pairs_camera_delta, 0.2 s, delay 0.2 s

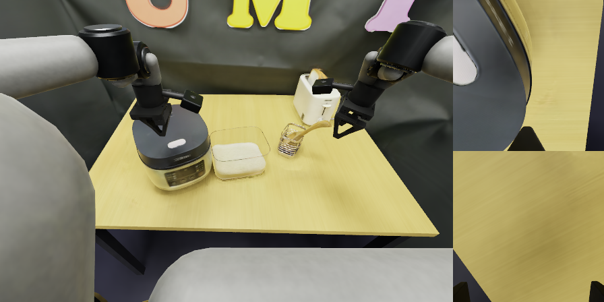R 299 -61 534, -10 64 77, 50 -64 59, 57. L -161 -46 500, 0 69 72, -3 72 -69, 0. Base. Camera 623, 0 -69 -72

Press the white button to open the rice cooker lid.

R: position x=+0 y=+0 z=+0 rotation rx=+0.1 ry=+0.0 rz=-0.1 grip=+1 | L: position x=+0 y=+0 z=+0 rotation rx=+0.1 ry=+0.0 rz=+0.1 | base forward=+20 left=-3 turn_left=+0.0
